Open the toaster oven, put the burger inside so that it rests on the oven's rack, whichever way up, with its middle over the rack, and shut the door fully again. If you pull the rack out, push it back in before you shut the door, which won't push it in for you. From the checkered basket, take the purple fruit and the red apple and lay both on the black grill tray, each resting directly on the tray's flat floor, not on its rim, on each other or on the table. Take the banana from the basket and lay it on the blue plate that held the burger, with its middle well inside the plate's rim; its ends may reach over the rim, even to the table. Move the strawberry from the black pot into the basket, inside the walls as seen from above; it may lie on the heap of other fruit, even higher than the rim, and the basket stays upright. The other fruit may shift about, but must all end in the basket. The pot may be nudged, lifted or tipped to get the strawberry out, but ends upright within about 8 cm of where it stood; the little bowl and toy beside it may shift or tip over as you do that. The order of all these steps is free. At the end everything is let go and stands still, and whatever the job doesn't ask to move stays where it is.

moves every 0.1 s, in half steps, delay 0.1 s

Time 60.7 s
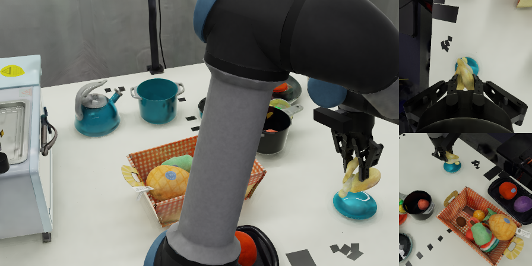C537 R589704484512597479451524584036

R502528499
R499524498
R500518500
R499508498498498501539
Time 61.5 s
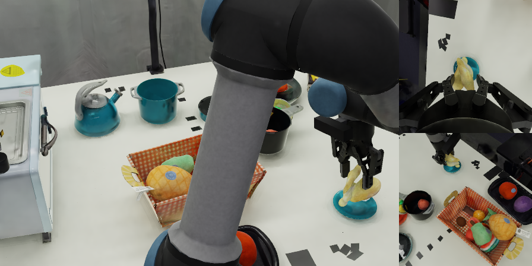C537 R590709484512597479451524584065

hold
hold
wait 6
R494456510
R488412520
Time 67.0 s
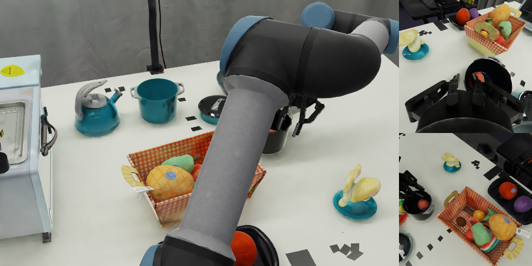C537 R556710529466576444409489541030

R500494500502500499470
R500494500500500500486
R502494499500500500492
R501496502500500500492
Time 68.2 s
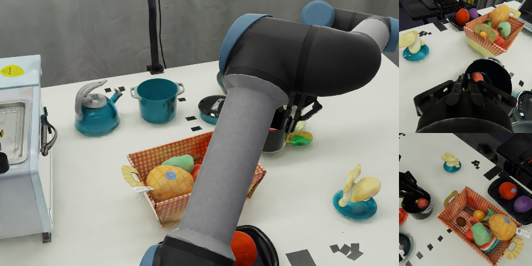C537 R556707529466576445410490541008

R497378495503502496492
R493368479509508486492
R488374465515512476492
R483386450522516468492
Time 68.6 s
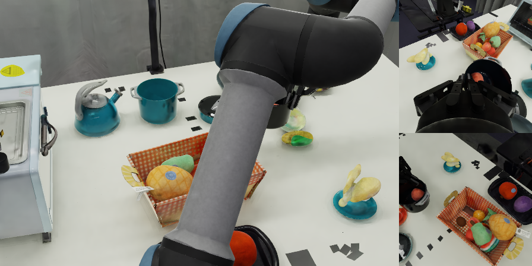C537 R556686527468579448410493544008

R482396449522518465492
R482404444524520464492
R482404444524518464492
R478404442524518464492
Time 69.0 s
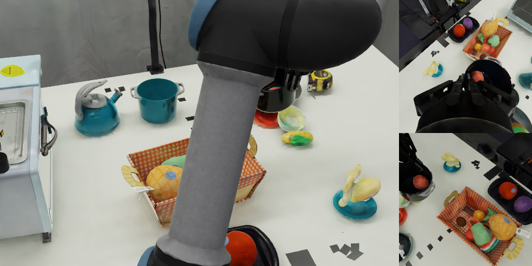C537 R552665516483592465417506555007

R479406443522518465492
R486440465514512479492
R494474485506506490492
hold
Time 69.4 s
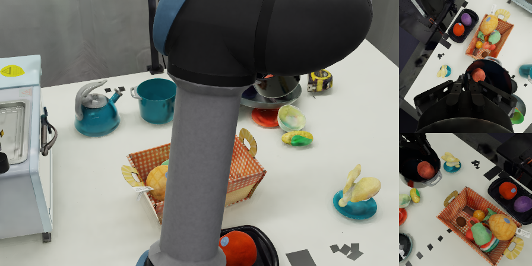C537 R550653509495597475423512562007

hold
hold
R496502497
R490504494499504498492
R481506490497508495492
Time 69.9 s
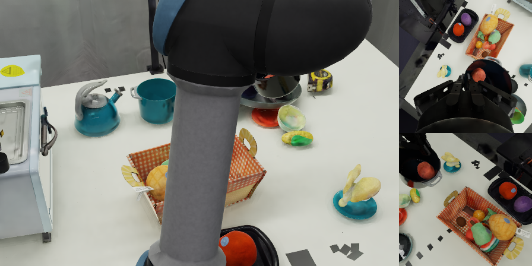C537 R549654509495597475423513563007

R472510486495514491492
R465512480493518488492
R457516475492524484492
R453516471490528481492
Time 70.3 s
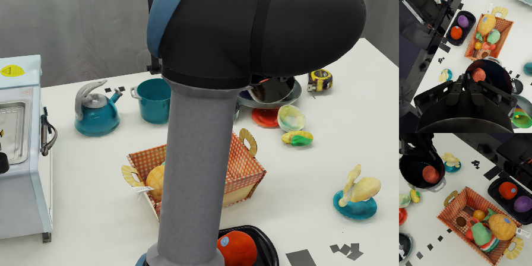C537 R545656506498596472430519569007

R447520465490530478492
R445520461491530475492
R442522456492532472492
R444520455493534470492
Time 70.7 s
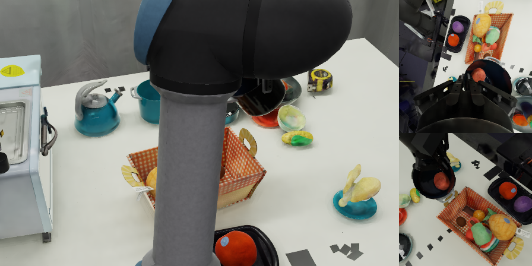C537 R535659500506594466448532579007

R445520452495534469492
R447520451496534468492
R448520449498532467492
R452518448502532465492
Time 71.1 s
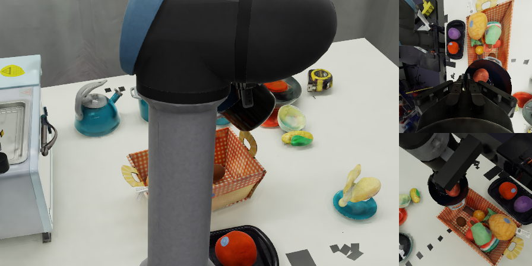C537 R524664491518590460476544587007

R455518449503530467492
R460516451505528468492
R464514454505526470492
R468512458506522469493
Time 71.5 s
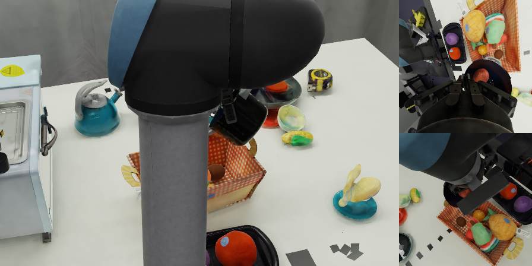C537 R517667483527587458499544590007

R474510464506520474493
R479510468507516478493
R483508473507514483493
R487506480504510486493
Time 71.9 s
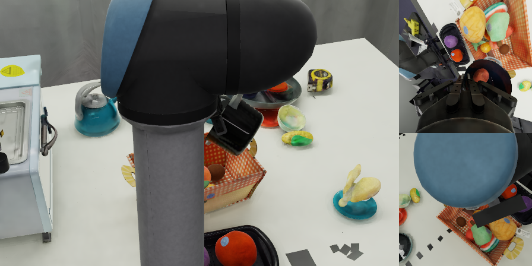C537 R512669476536583457518539590007

R493502488502506492493
R497500495
hold
hold
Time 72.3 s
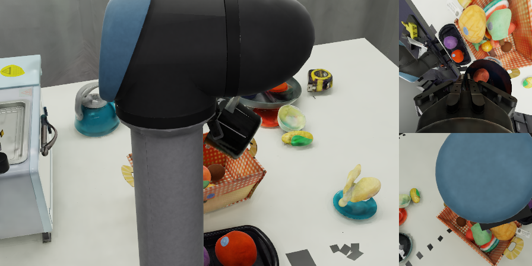C537 R511669475538582457521537590007

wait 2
R496510502496500493493
R493522504493500488493
R491530505492500484493
R491532505492500484493
R491528505492500484493
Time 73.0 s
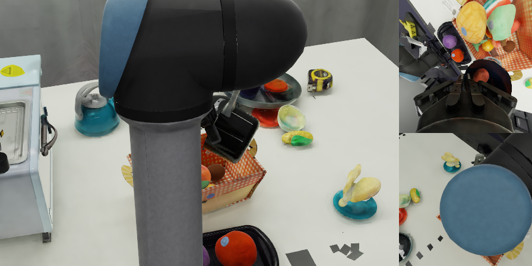C537 R510673475544577454525539589007

R490528507491500482493
R489526508491500482493
R489526508491500482493
R490522507491500482493
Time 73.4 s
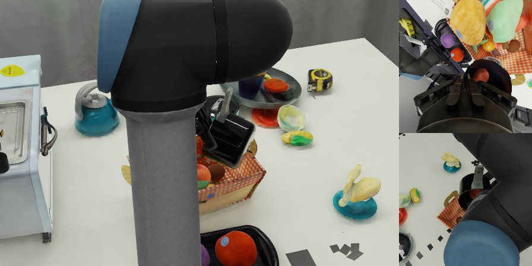C537 R508678476553569450529541586007

R494516506493500488493
R492514506492500486493
R490512507492500486493
R489514508491500482493
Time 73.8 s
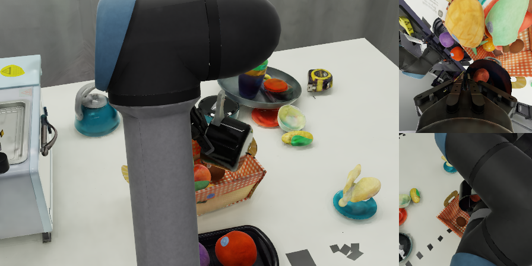C537 R507680476558562447532542585007

R490512507492500484493
R490510507492500486493
R490508507493500488493
R490506507493500488493
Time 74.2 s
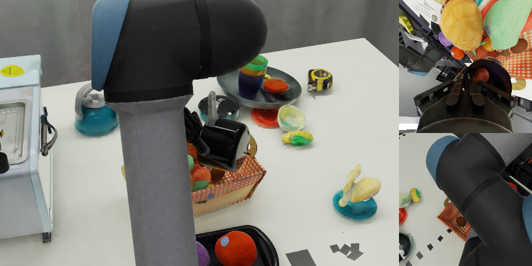C537 R505682477563553444537543582007

R492504506492500486493
R492504506493500488493
R494504506494500489492
R494504506494500489492
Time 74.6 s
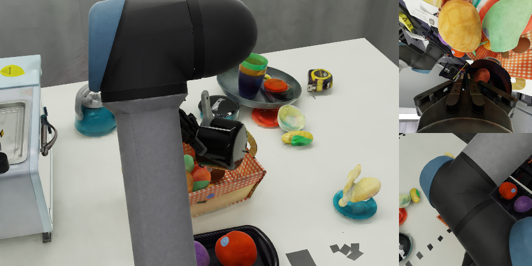C537 R504683478567546442540544581007

R494504506495500491492
R494504506495500491492
R494504506496500493492
R496502505496500493492
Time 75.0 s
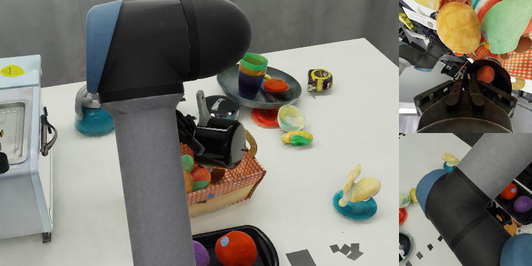C537 R503683479570540441543543579007

R495502503496500493492
R495502503496500493492
R494504506495498491492
R496502505496498493492
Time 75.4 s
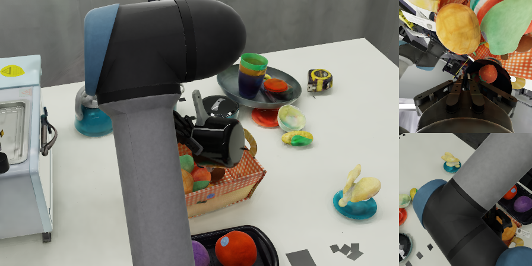C537 R502683479572535440545543578007

R496502505496500493492
R495502503496500493492
R494504506495500491492
R495504503496500493492
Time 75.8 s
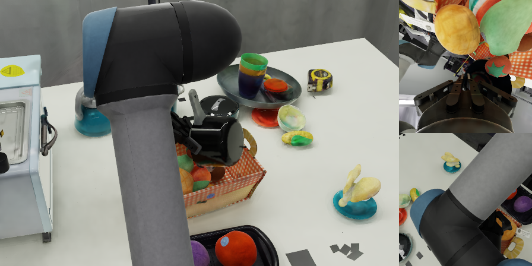C537 R501683480574530440546543578007

R497502504
hold
hold
R498504501
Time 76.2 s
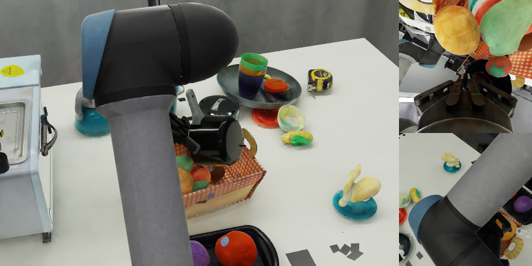C537 R501683480574529439547543577007

R498504501
hold
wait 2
R505500497
R511498494
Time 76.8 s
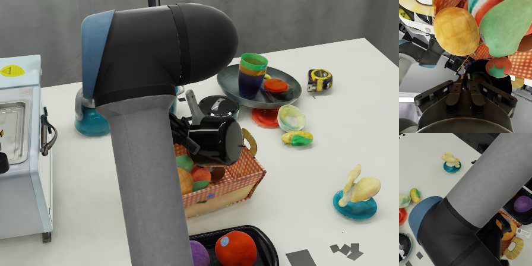C537 R501683480574529439547543577007

R514498492
R515496494
R515496494
R513494495
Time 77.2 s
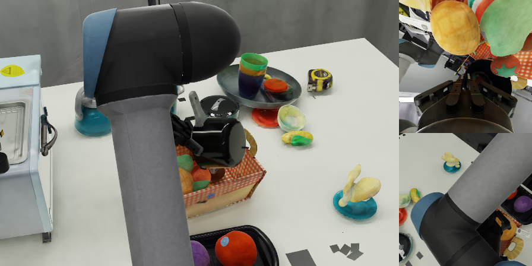C537 R503683479574528439547543577007

R509496495
R509496495
R509496495
R511494494
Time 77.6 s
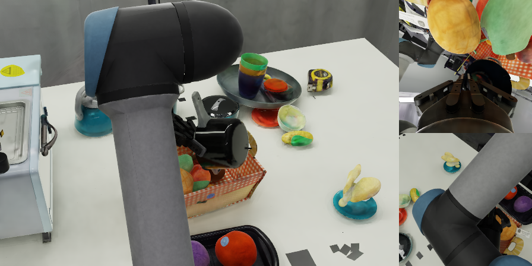C537 R504683478574528439547543577007

R510494497
R510494497
R508494498
R507496496
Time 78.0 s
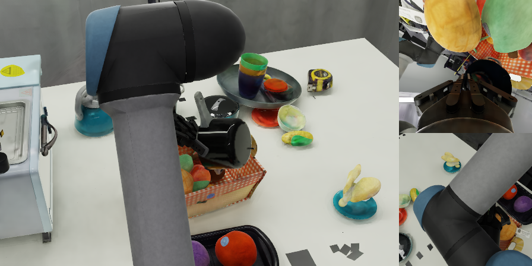C537 R505683478574528439547543577007

R507496496
R507496496
R507494496
R507494496
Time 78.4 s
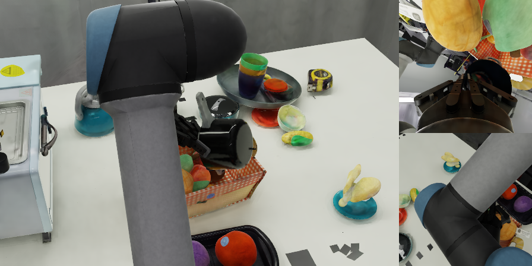C537 R506683477574528439547543577007

R508496498
R508496498
R508496498
R507494496
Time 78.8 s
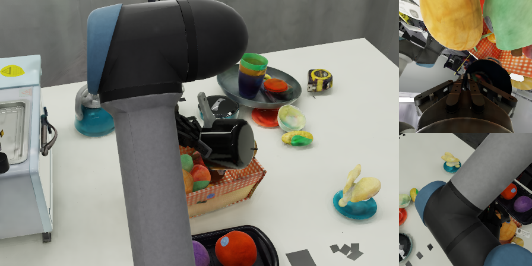C537 R507682477574528439547543577007

R505496497
R504496498
R504496498
R504496498
R502496499
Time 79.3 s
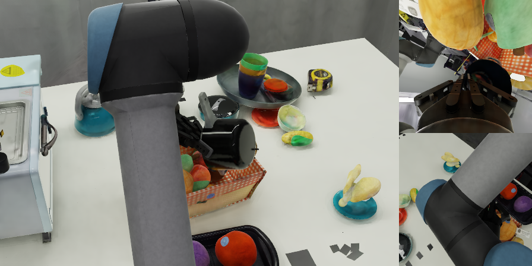C537 R508682476574528439547543577007

hold
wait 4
R508470498506496515492
R514442497513492529492
R525422509519490540492
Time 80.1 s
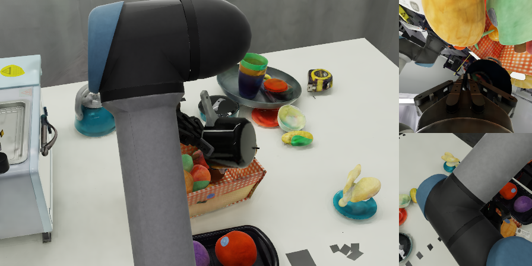C537 R509677476573536442542544579007

R530424522519490540492
R540430545517492541492
R545434555515492542492
R549436567515492542492
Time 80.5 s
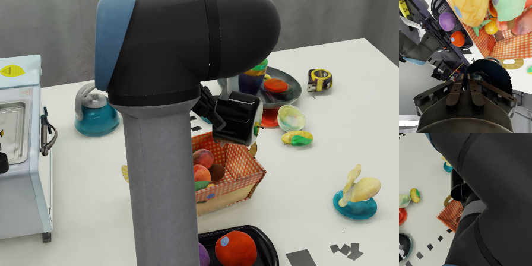C537 R514666481565558450528543586007

R550434568515492542492
R549434571515492542492
R549434571516492543492
R549436571516492543492
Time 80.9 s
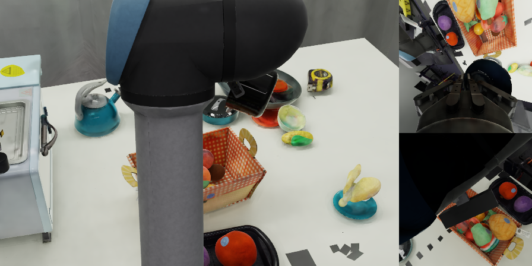C537 R523654494549577459512540591007

R549434571516492543492
R550434573515492542492
R549432571517492541492
R532458547511496526492
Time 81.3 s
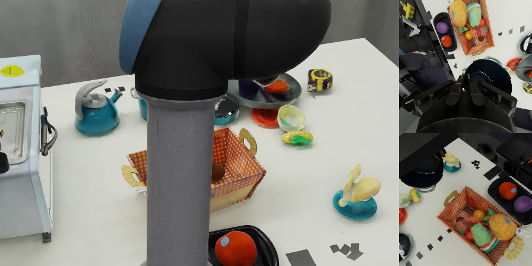C537 R532642506528591470498532595007

R513484520504498512492
R499504503
R499504503
R499504503
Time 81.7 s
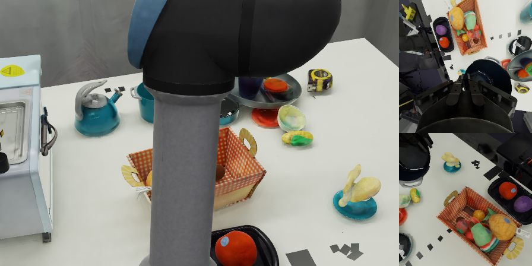C537 R535638510520594473494528596007

R499504503
hold
hold
hold
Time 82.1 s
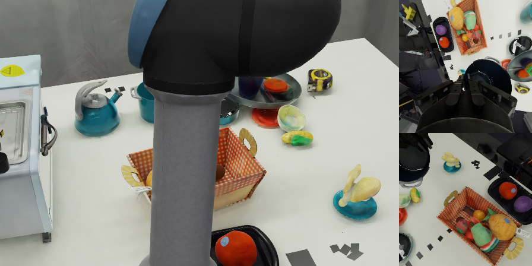C537 R535638510520594473494529596007

R501506502499498503492
R503524505496496509492
R507548512492490518492
R510576519486484530493
R513596525485480540493
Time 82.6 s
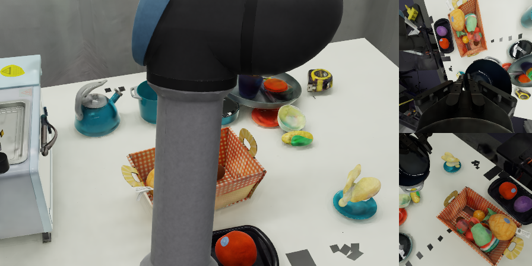C537 R536645512513594470485532594007

R516612526487478548493
R519620526491478555493
R521624527494476557493
R523624526498478560493
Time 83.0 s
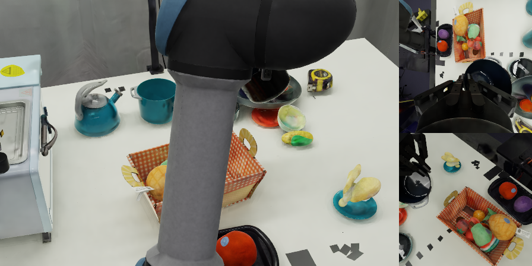C537 R538663517490593464465531589007

R522620524504480559493
R524612524510484558493
R525602521512486552493
R523590517514490547493
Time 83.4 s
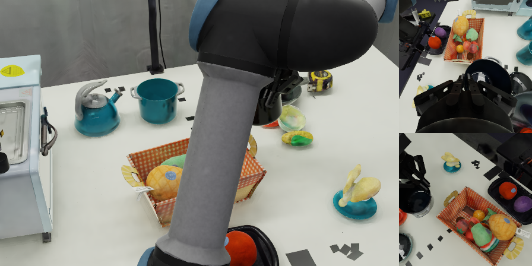C537 R542684521462585464446511584007

R521574514514492538493
R515554510513496529492
R510534506509498518492
R505516502504500507492
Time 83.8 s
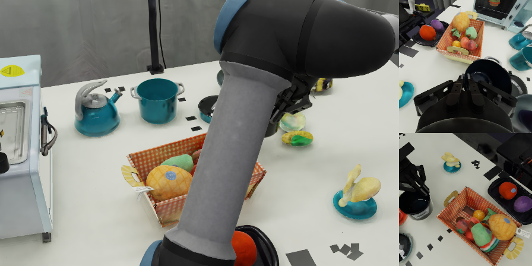C537 R545696524445577469442492581007

R504506498
R501502497
hold
hold
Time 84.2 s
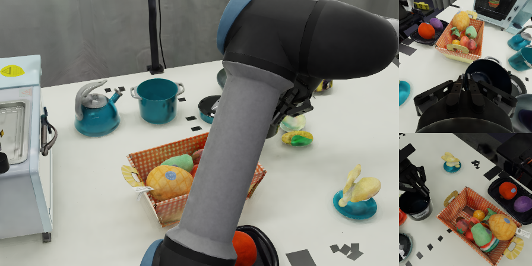C537 R546698524443576469442490581007

hold
R502514499
R502526499
R500530500
R500526500
R500528500
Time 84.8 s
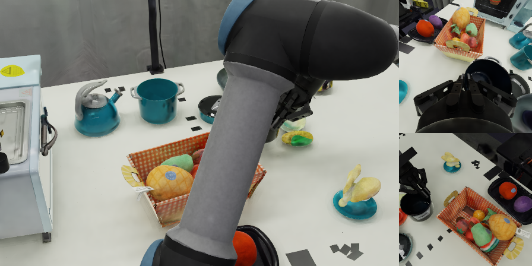C537 R546702524443576469442490581007

R499532498
R499526498
R499520498
R500518500
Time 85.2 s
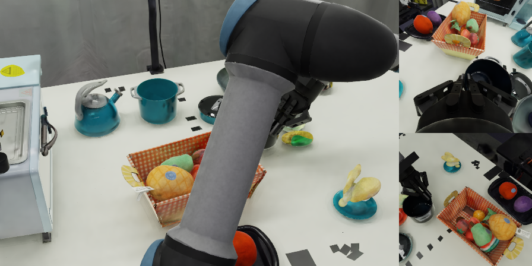C537 R546706524443577469442490581007

R499518498
R499516498
R499510498498500501522
R500506500498500501522
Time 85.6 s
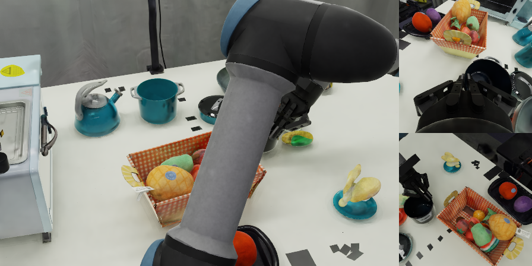C537 R546708524443576469442490581007

R500502500500500500522
R500502500500500500511
hold
hold
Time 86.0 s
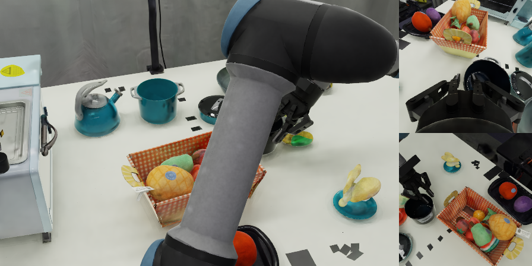C537 R546709524443576469442490581030

hold
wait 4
R514480506
R528460514
R538440520500500500540
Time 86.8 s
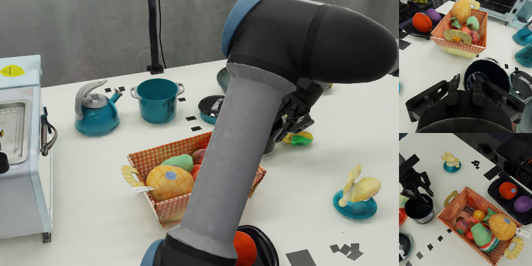C537 R547707525443576469442490581030

R535436520500500500540
R527418513500500500540
R519402510500500500540
R513388507502500499527
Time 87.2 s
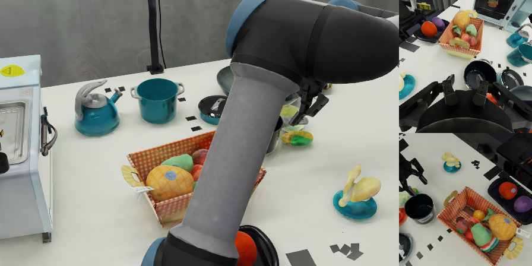C537 R553692528443576469443490581071

R513386507502500499513
R508426502
R505466502
R503496501
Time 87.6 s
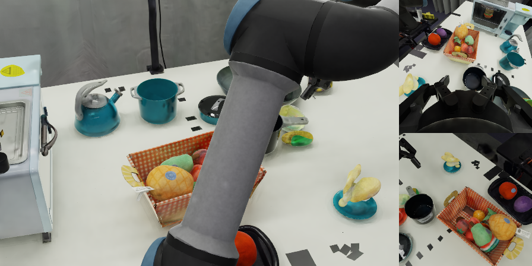C537 R554678529443576469443490581084

R503494501
R503496501
hold
hold
